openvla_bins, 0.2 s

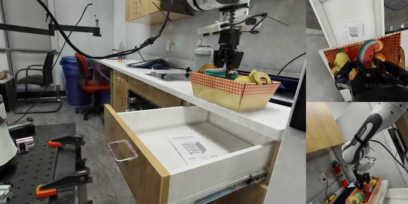R 262 -94 675, -6 96 28, -24 -28 93, 52. Camera 177, 6 -96 -28

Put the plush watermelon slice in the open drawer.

128 128 128 128 128 128 34
